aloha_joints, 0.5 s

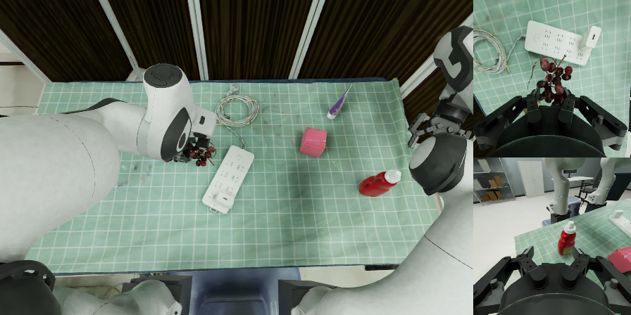R joints -28 57 -4 -53 -3 53 128, 447 -541 176, -77 36 -53, 43 90 -1, 85. L joints -18 -3 6 -147 1 143 42, 439 160 149, 0 0 -100, -99 15 0, 51. Camera 124 24 852, 38 -1 -92, 4 -100 2
[-0.307, -0.055, 0.102, -2.558, 0.009, 2.503, 0.727, 0.60, -0.486, 1.000, -0.073, -0.927, -0.060, 0.924, 2.229, 1.00]

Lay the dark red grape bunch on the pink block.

[-0.357, 0.026, 0.043, -2.455, 0.000, 2.476, 0.575, 0.14, -0.486, 1.000, -0.073, -0.928, -0.060, 0.924, 2.229, 1.00]
